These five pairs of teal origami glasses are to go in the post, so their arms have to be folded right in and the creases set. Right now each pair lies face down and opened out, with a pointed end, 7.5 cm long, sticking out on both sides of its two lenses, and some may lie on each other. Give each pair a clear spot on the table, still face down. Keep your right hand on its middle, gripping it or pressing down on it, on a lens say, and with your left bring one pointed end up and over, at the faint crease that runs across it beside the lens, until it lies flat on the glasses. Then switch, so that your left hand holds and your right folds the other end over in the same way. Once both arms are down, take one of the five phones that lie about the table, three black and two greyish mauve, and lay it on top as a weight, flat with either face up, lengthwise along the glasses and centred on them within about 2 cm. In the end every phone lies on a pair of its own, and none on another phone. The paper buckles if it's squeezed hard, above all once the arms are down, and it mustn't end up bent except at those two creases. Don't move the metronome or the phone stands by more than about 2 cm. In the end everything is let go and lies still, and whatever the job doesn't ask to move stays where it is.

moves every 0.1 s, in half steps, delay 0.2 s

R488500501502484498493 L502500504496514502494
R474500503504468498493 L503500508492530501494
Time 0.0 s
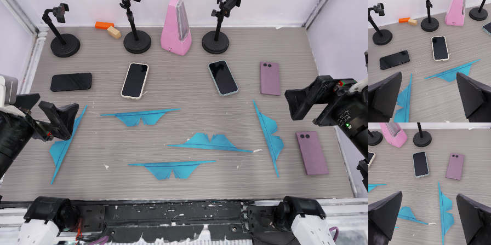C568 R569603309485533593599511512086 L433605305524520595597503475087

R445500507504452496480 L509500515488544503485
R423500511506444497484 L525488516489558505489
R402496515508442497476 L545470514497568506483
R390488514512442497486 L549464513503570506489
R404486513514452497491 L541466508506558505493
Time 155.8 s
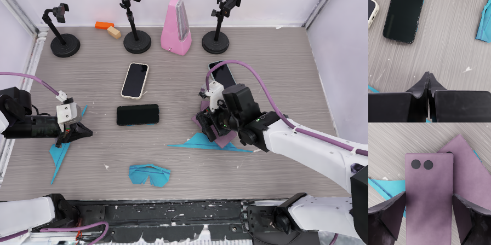C568 R524669314457577547574500567072 L436657303578558521528498404000

R429442481519486516490
R428442479519486516490
R413442468519480516490
R424442477519484516490
R424442479516484518490
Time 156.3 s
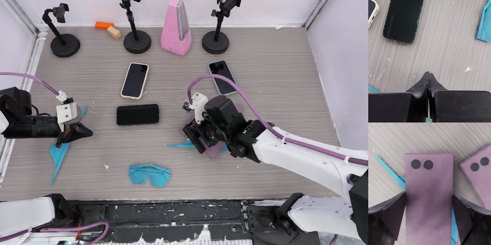C568 R513669304452577541565500576072 L436657303578558521528498404000

R420442480516486518490
R406442471516480518490
R413442482516484518490
R409440485514484519490
R403434487516482522490
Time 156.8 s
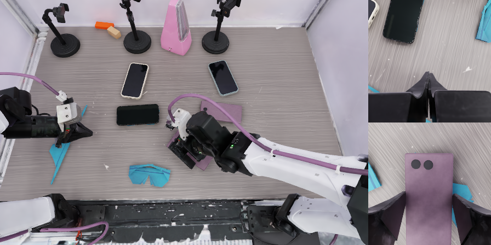C568 R504670292448578534554500584072 L436657303578558521528498404000

R390434477516478524490
R401434483514482523490
R399436480514478523490
R395434480512476525490
R388434473512472525490
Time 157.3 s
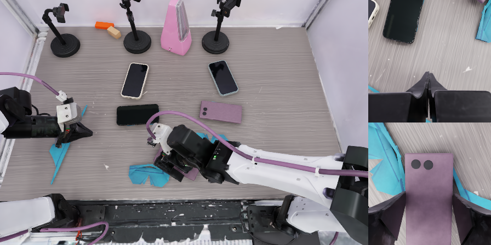C568 R495671285445579527543499590072 L436657303578558521528498404000

R400434478512474525490
R409436481512472525490
R415436486512472525490
R415436486512470525490
R415436484510470525490
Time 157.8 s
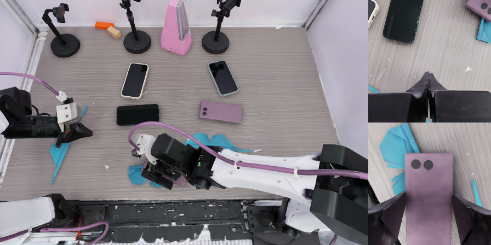C568 R486672279442579520533500595072 L436657303578558521528498404000

R421436484509472527490
R432436492508478525490
R438440494508480525490
R438444496508480525490
R438450494508480525490
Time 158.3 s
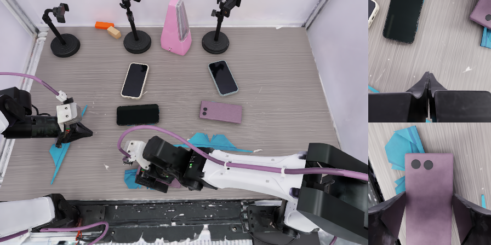C568 R482673276440579514523500597072 L436657303578558521528498404000

R436452492508478525490
R440456492508480525490
R444454493508482523490
R450452493508484521490
R452452493508486521490
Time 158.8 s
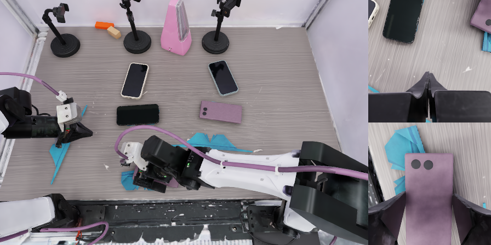C568 R479673276438578511518500598072 L436657303578558521528498404000

R454452494506488519490
R454452494506488519490
R458454496506490519490
R466458503504494516490
R475466510505498515490
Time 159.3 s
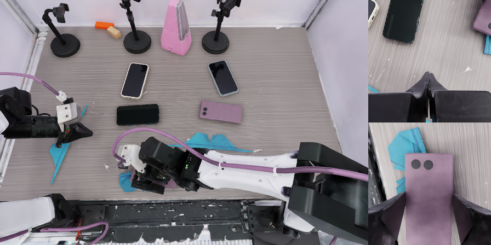C568 R477672274436576509513500599072 L436657303578558521528498404000

R483472510505500511490
R489478511503502508490
R493482509503502506490
R497486508
R499488506
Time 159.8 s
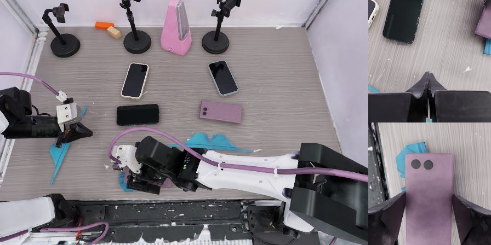C568 R474669274432573508511499599072 L436657303578558521528498404000

R499490506
R502494504
hold
R504504500
R504506500
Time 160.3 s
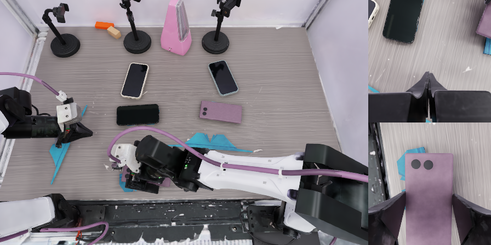C568 R473667275430571509511498599072 L436657303578558521528498404000

R504506500
R504504500
R504504500
R504504500
R504504500
R504504500
R493504491498494498490
R485504485498490498490
R480504482498486498490
R476504480498484498490
R480510478496484496490
R485520472495482493490
R489528469495482491490
